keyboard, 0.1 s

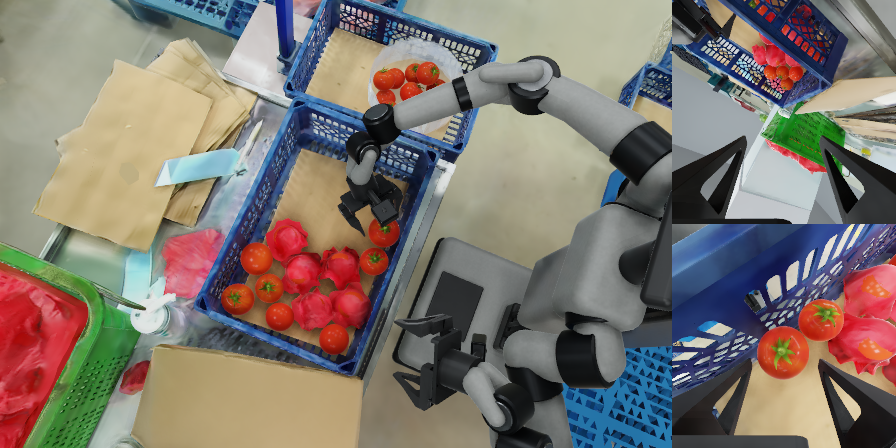R 91 1144 300, 34 79 -51, -86 4 -51, 82. L 104 897 21, -72 63 30, -1 43 -90, 89. Camera 1448, 0 97 25, 100 0 0

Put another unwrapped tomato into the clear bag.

R> d5 f8 s4
